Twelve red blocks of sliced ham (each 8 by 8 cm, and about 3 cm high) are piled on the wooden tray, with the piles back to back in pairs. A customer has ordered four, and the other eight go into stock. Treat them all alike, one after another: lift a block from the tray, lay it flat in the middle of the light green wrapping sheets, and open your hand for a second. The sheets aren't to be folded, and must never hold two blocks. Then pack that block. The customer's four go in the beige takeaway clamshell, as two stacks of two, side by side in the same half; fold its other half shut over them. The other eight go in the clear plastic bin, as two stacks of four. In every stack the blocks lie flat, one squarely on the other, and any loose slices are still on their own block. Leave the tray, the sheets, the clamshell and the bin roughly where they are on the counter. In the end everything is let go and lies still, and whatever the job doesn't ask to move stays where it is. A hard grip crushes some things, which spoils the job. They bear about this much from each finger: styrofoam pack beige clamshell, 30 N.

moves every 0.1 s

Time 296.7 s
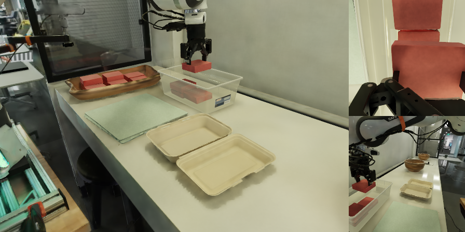C527 R522572492501600499582499558078e450475399

R505501498501497502490
R504501499
hold
hold
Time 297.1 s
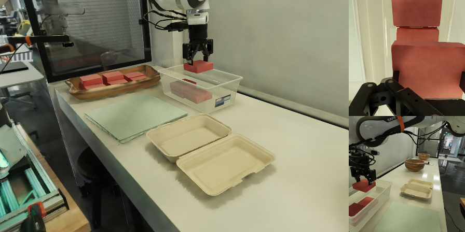C527 R524573491501600499580500560078e451476400

R498499501
R497498501
R497498501
R497498501
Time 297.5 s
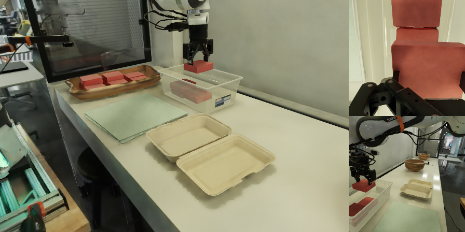C527 R523573491500600500580500560078e451477400

R497499500
R498499499
R498500499
hold
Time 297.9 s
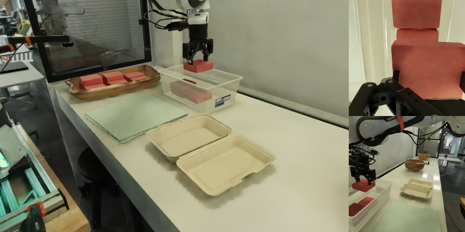C527 R523572491500600500580500560078e451477399

hold
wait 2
R499511499
R500521499
R501532500
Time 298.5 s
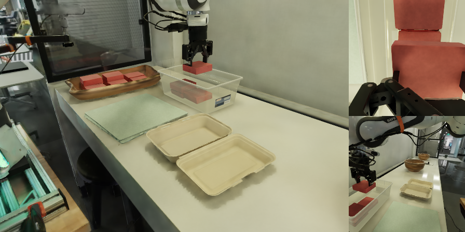C527 R522575491498600500580502560078e452478399

R503540500
R506542501
R508540502500500496490
R509533502500500495490
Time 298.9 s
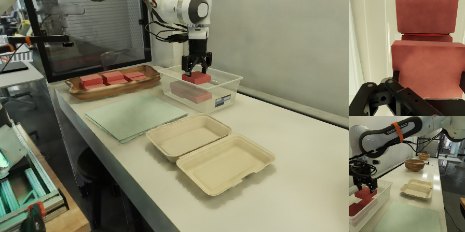C527 R521586490495600500580504559078e454483400

R509526503500500495490
R509521504499500494490
R509517504499500494490
R509514504499500494490
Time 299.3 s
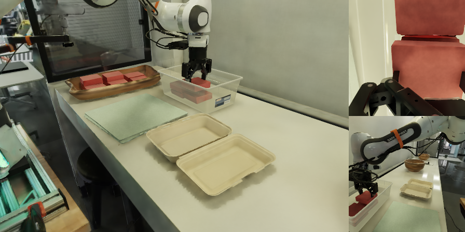C527 R521592490495600501580504560078e455486400

R509512504499500494490
R509512503499500494490
R509512503499500494490
R508513502499501494490
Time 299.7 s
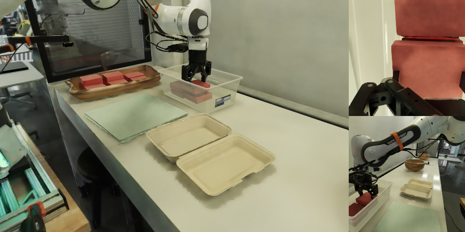C527 R520595490495600501580504560078e455487400

R508510503499501494490
R508508503499501494490
R508505503499501494490
R509504503499501494490
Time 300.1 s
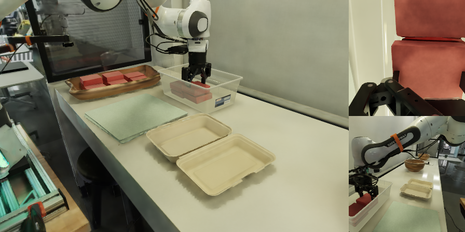C527 R520596490495600501580504560078e455487401

R509503503499501494490
R509503503499501494490
R506503502499501496490
R504502502
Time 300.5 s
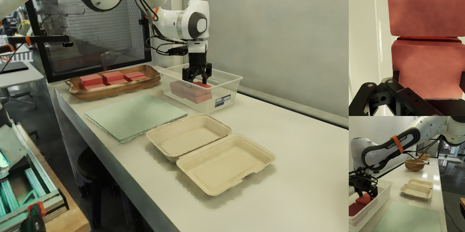C527 R522597491499600500580501560078e455488401

R503500501
R503499500
R502498499
R502498499
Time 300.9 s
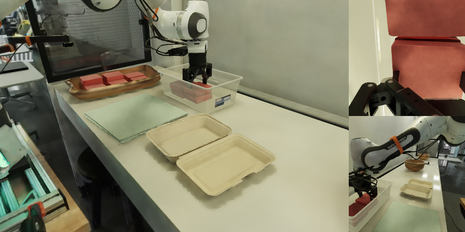C527 R522597491500600500581500559078e455488402

hold
hold
hold
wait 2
R499500500500499500514
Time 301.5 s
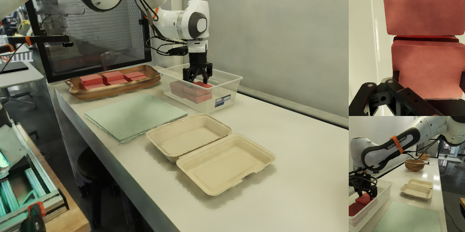C527 R523597491500600500581500559078e455488402

R499500500500499500510
R499500500500499500510
R499500500500499500505
R498500500
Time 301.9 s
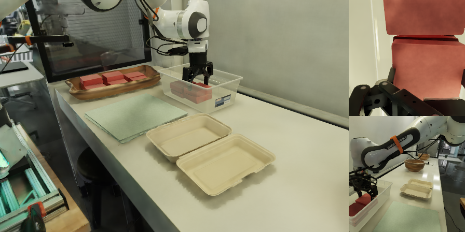C527 R523597491500600500581500559088e455487402

hold
R497489499
R496478498
R497465498
R497456497
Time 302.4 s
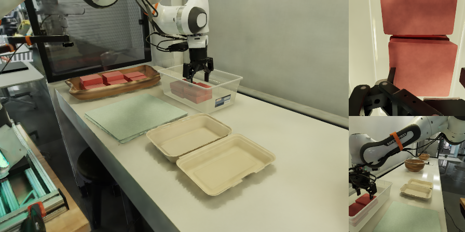C527 R524591492502600501580498560088e454485402

R492451495500500503500
R489450494501500504500
R479454496503501506500
R470459498504501507500
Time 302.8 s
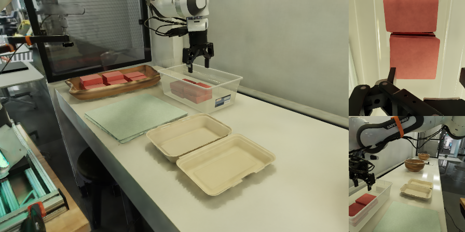C527 R523576494502600503581497559088e452478400

R459471501505500508500
R451481503505500508500
R445493504506501508500
R444500506508502508500
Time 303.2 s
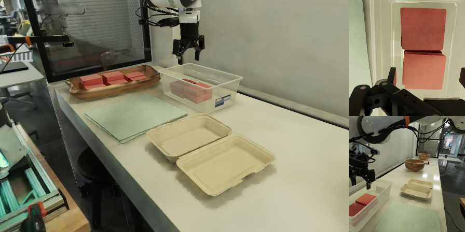C527 R512570498496600508580499560088e450472396

R445504507509503508500
R446505507509504508500
R446504508509504508500
R447503508509504508500
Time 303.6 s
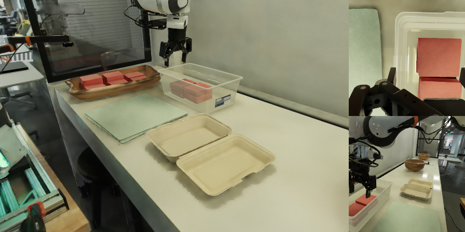C527 R499572501490598515580499560088e449469393

R447502509509504507500
R448502509510505507500
R449501509510505507500
R449501509509505507500
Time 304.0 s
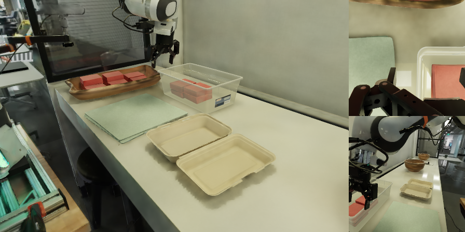C527 R484574506484596524580499559088e449467390

R450500509509505508500
R450499510509505508500
R451499511509505508500
R451499512510505507500
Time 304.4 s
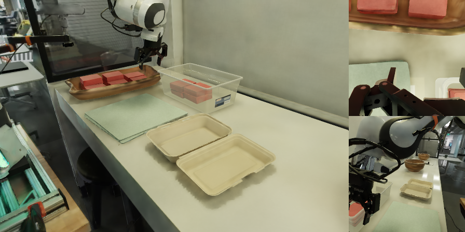C527 R468576511478592532581499558088e449466388

R452499512510505508500
R451499513510505508500
R452498514510505509500
R452498516510505509500
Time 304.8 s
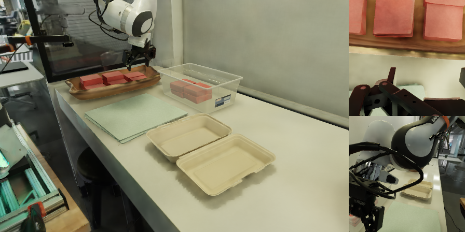C527 R454577515474588540582498557088e449466387

R452499517511505509500
R452499518511505510500
R452500519511505510500
R452500520510505510500
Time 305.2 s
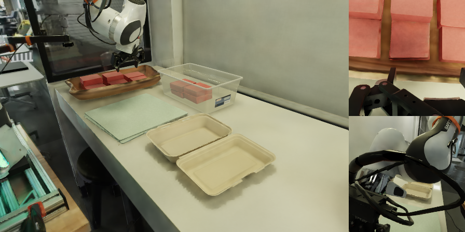C527 R440578518470583548583498556088e450468388

R452500522510505509500
R452500522509504509500
R453501522508504508500
R455502521507505507500
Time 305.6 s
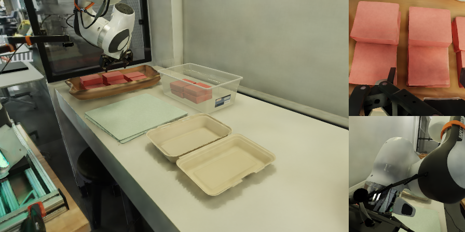C527 R425579523465576554583498556088e451471392

R456503521506505506500
R456503520504505505500
R456503520503504504500
R457503520502504503500
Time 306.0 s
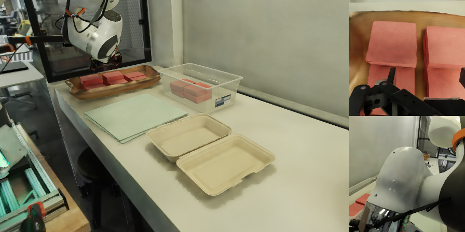C527 R412580528463573557583499555088e449473399

R459504520501504503500
R463505518500505502500
R469505516500505501500
R477503515500505500500
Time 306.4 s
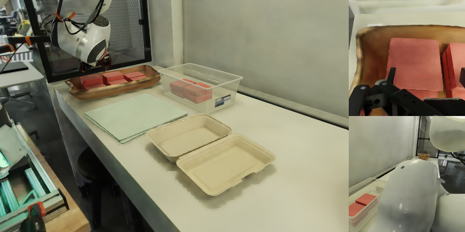C527 R397583532461572558583500556088e444473410

R489500512499505500500
R495500511499505500500
R498501510499505500500
R498503509500505500500
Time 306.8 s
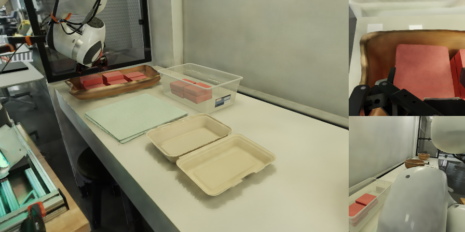C527 R393585534462572558583500555088e441473414

R496503509500504500500
R496503509500504501500
R498503509500504501500
R500505509500505501500
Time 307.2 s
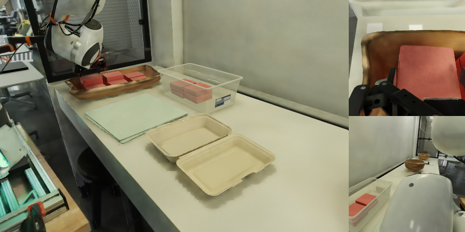C527 R391586534462572558583499556088e439473417

R500506508500505501500
R501505508500505502500
R501502508500504502500
R502500508500504502500
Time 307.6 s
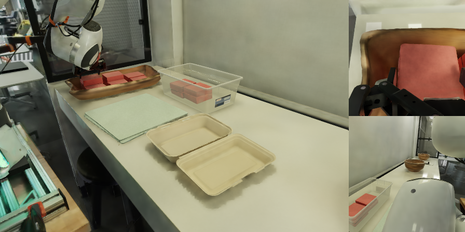C527 R390588534463573558583498555088e438474418

R502500508500504502500
R501500507500504502500
R501500507500504502500
R501500507500503502500
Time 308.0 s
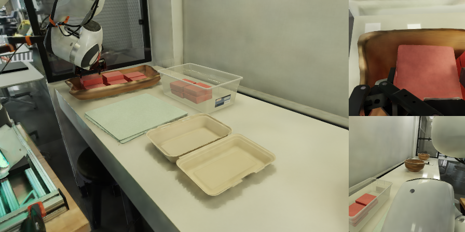C527 R391588535464572559584499554088e438474418

R500500505
R500501503
hold
hold
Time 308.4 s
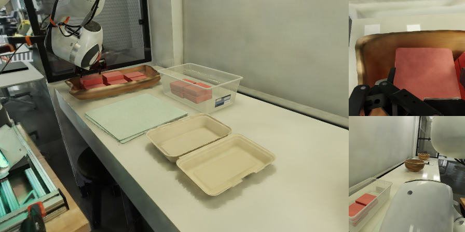C527 R391588536464572559585500552088e438474419

hold
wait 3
R501499501
R502499502
R502503502
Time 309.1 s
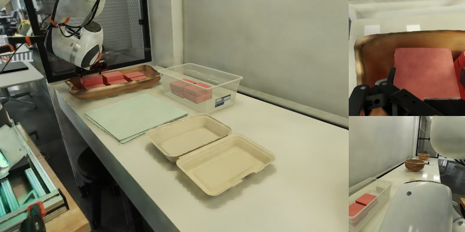C527 R391588537464572559585500552088e438475419

R501506501
R500510500
R500512500
R499510501
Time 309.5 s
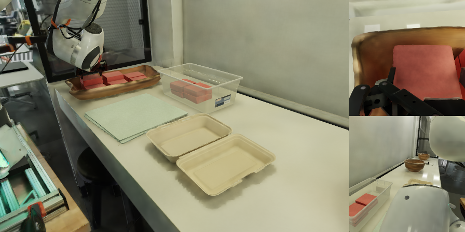C527 R391590536464572559586501552088e438476420

R499510501
R499510501
R499508501
R499508500
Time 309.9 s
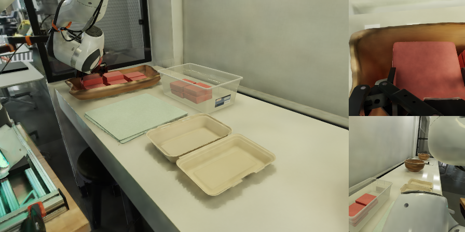C527 R391593536464572559586502551088e438478421

R499508500
R499506500
R499504501
R499502501
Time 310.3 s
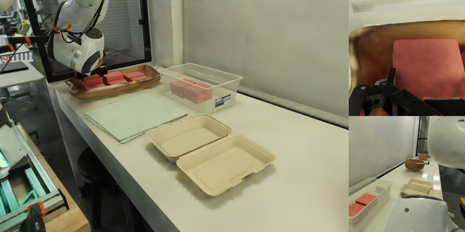C527 R391594536464572559586502551088e438479422

hold
hold
hold
hold
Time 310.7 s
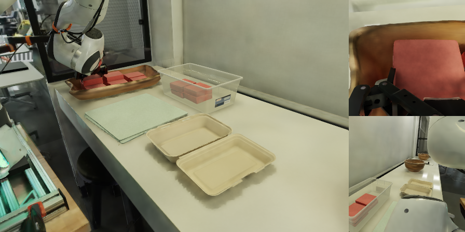C527 R391594537464572559586501552088e438479422

hold
hold
hold
hold
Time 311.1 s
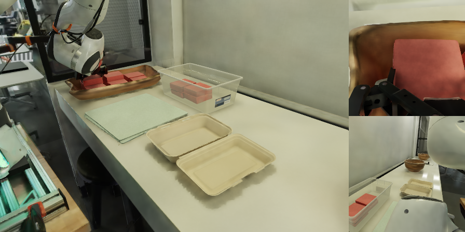C527 R391595537464572559585500552088e438479422

hold
R500500500500500500460
R500500500500500500460
R500500500500500500460
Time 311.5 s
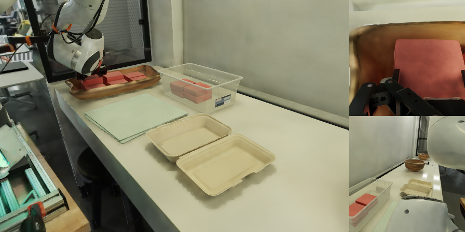C527 R391595537464572559585500553078e438479422

R501501499500501500460
R501501499500501500460
R501501499500501500460
R503491496
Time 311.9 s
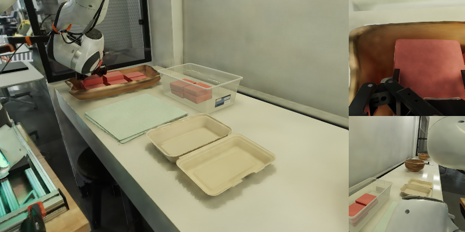C527 R391594537464572559585499553078e439479421

R505480492
R512474481
R518467470
R522467458
R524471449
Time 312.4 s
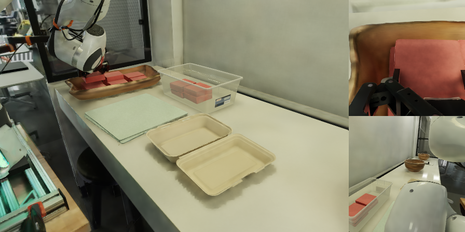C527 R395590534464571561586499551078e441476417

R524477445
R522481443497498500490
R522485444497497500490
R523487446497497499490
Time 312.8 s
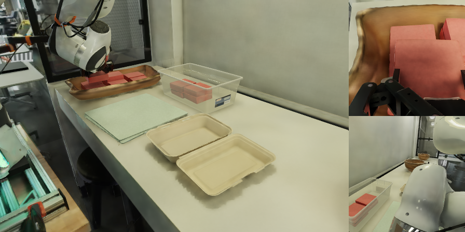C527 R405586519464570561586500550078e448472401

R523488448498497499490
R523489450498497499490
R524490451498497499490
R524491452498496499490
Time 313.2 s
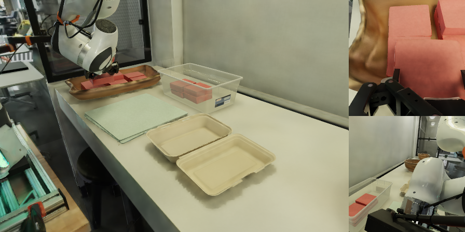C527 R414585507465571561586500551078e453472386

R525492454498496499490
R524493455499496500490
R523493457500496501490
R523493459501495501490
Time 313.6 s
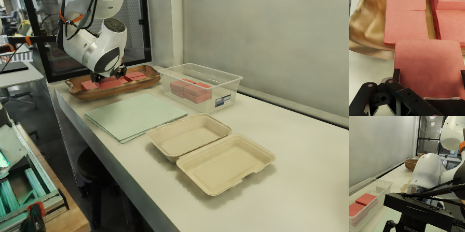C527 R425586494465573558586500552078e454472370

R523493461501495502490
R524493463502495502490
R524493464502495502490
R524492465503495502490
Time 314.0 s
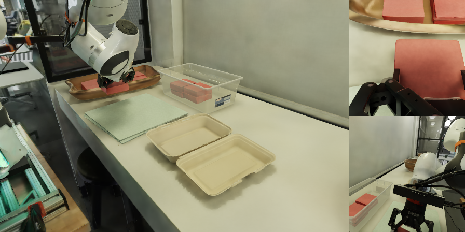C527 R435587483463574557584500554078e454476354

R524492466503495501490
R526492467503496501490
R528492467502496501490
R529492468502496501490
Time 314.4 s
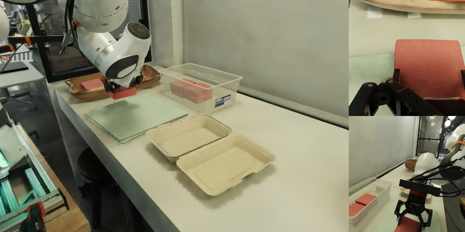C527 R444589472462573556583500555078e452480341

R529495468502495501490
R528498469503495501490
R518496479503496501490
R514501484503497502490
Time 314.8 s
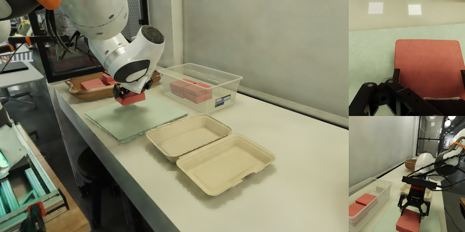C527 R452591463462574556582500557078e449483332

R509505487502497502490
R509509488502496502490
R505505491502497501490
R503505494502497501490
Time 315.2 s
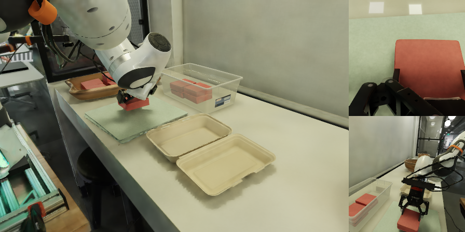C527 R456595460461573556582500557078e449487330

R501505495502497501490
R500506496501497501490
R500506497501497501490
R500505498501497500490
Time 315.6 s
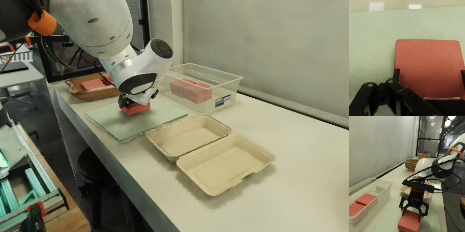C527 R457599458460572556582500557078e450489329

R499504499501497500490
R499504500501497500490
R499504500
hold
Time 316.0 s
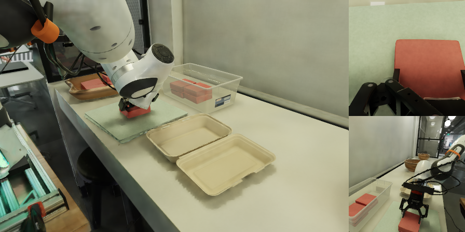C527 R457602458460572556582501558078e450491330

R499498501
R499495502
R499494502
R499494501
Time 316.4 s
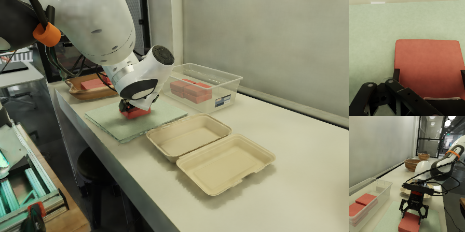C527 R457602458459572556581500559078e451492330

R499494501
R499495500
R500496499
R500498498
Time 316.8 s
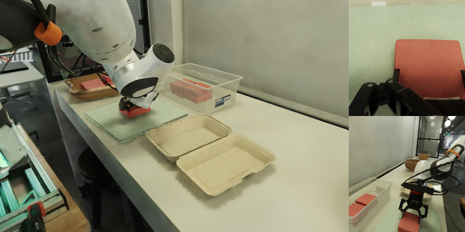C527 R457601459459572556580500560078e451492330

R500499498
R500499498
hold
hold
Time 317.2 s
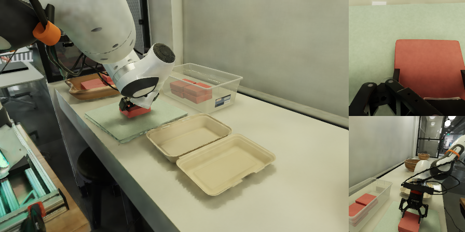C527 R457601458459572556580500560078e450492329

hold
R498499501
R498499501
R498499501
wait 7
